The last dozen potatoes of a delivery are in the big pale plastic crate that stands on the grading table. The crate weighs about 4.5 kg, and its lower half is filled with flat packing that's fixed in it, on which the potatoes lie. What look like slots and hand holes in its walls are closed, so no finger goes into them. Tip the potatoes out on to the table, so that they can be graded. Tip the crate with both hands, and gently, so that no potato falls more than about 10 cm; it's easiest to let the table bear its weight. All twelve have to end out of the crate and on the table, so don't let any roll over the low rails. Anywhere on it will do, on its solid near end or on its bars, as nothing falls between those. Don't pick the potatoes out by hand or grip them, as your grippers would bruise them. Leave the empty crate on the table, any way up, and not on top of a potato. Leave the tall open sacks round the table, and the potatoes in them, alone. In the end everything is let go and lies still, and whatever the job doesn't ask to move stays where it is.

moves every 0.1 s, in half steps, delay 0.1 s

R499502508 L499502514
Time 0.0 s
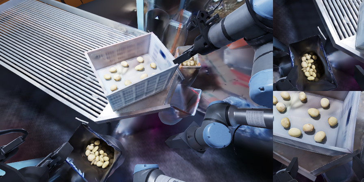C563 R547602343469588535576501565087 L432603242470588538575497566088

R496504517500502500500 L498506528
R491510539497504500500 L493512563497504500500
R487514553496506498500 L493518587496506498500
R484520574493506498500 L489522624495508497500
R480522585496508498500 L488524641495506497500
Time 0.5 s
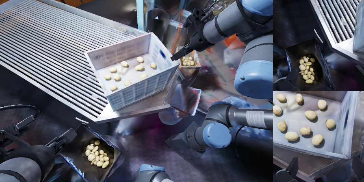C563 R545604351470589534578501563087 L430606255472588537577498564088

R477526600493510498466 L484530668493508498466
R475528607493510498466 L483532679493508498466
R474530616493510498468 L481534694492510496468
R473532620493510498486 L480534700492508496484
R471532621495512497500 L481536704492510496500
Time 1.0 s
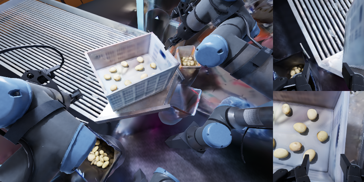C563 R540610374474591532582503557053 L427612294476591534581499559054

R472534623493512498500 L481536704493508498500
R473532617495510497500 L482536699493510498500
R474532616493510498500 L482536693495508497500
R475528604496508498500 L485534675495508497500
R479528599496506498500 L485530662495506497500
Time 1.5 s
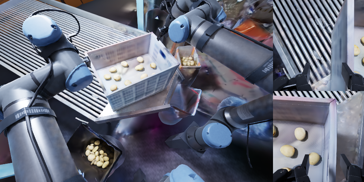C563 R534618401479593529587504550054 L422620339480593531585501553054

R480522582 L488526635
R484520571499502498500 L488522620
R490516547 L492518580
R493510535 L494512558
R496504517 L498508523
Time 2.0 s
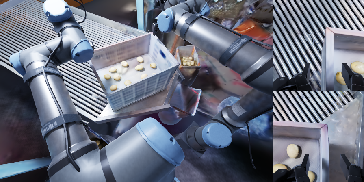C563 R530622417480594528588504547054 L420625366482594529586501551054

R499502508 L499502511
hold
hold
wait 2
R498510504 L498508504
R497516505498502501500 L497516505
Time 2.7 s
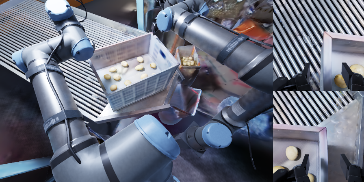C563 R530622418480594529588504547054 L420626369482594529586501551054

R493532511 L495532512
R493542514 L493544516
R489556517 L490558519
R489560517 L490562519
R489560517 L490562516
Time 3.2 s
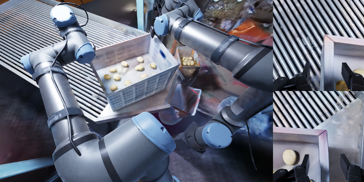C563 R528631421480594528588505547054 L418634372482594529586501551054

R489554515 L490558516
R492540512499500498460 L495544512499502498460
R494530508499500498460 L496534508499502498460
R497514505500500500460 L498518504500502500460
R498506501500500500465 L498508501500500500464
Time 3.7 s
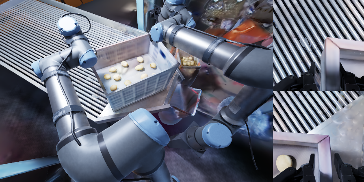C563 R526641424480594528588505547027 L416644375482594529586501550028

R500502500500500500481 L500504500500500500479
R499502498500500500489 L500502500500500500490
R499502498500500500489 L500502500500500500490
R499502498500500500489 L500502500500500500490
hold
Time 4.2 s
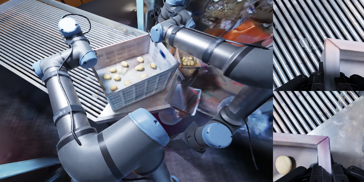C563 R526641424480594528588505547011 L416644375482594529587501550011

hold
R500500497 L500500497
R500498497 L500498497
R500494494 L500494494501500502490
R502490493503500500490 L502490493
R499484493505500503490 L501484492505500503490
R498478494508500504490 L498476491507498502490
